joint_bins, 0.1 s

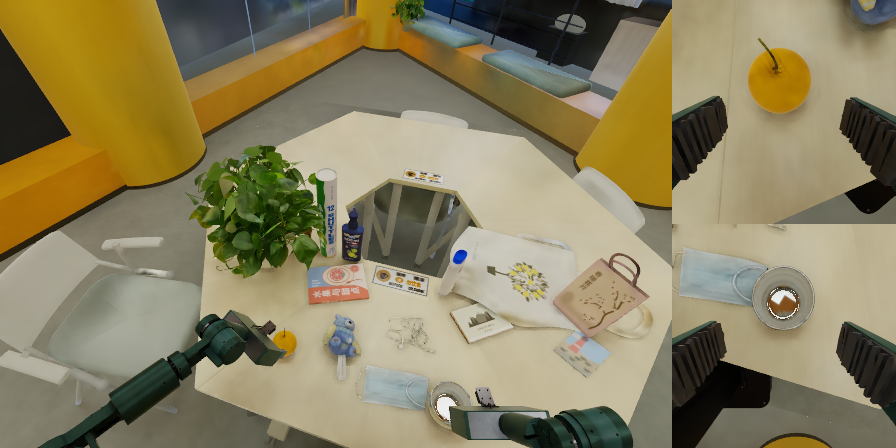R joints -126 99 91 -129 -10 74 9, 241 -301 202, 32 -1 -95, 0 -100 1, 80. L joints 68 97 -65 -56 -5 56 3, 437 184 108, 27 -26 -93, -67 -74 1, 80. Torso joints 177. Base. Camera 61 0 1003, 69 0 -73, 0 -100 0

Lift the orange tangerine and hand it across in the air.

128 128 128 128 128 128 128 255 128 128 128 128 128 128 128 255 128 132 127 129
